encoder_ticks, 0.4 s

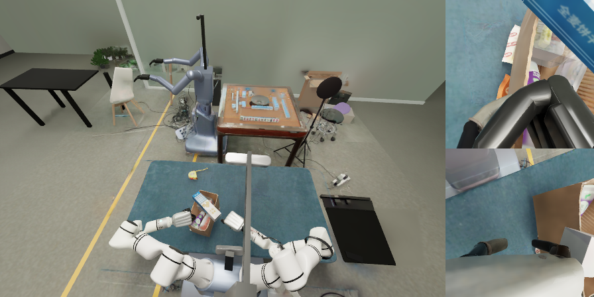R joints 30 -87 14 -123 -76 42 -71, 253 10 180, 4 32 -95, 36 88 32, 37, tips -6 96 118, -26 128 143, -27 78 76, -41 81 68, -55 74 64. L joints -27 -73 -1 -61 139 92 36, 300 244 165, 44 -26 -86, -1 -96 28, 5, tips 3 97 109, 31 105 139, 26 76 79, 40 79 71, 54 82 57. Camera -103 23 1252, 67 4 -74, 7 -100 1
2384,1062,2211,647,1185,2526,1245,37,-6,96,118,-26,128,143,-27,78,76,-41,81,68,-55,74,64,1738,1214,2041,1353,3627,3100,2459,5,3,97,109,31,105,139,26,76,79,40,79,71,54,82,57

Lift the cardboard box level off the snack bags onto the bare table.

2424,1036,2236,665,1245,2528,1220,42,-6,97,118,-26,127,143,-27,78,76,-41,81,68,-55,74,64,1738,1213,2042,1353,3626,3100,2460,0,3,97,109,31,105,139,26,76,79,40,79,71,54,82,57
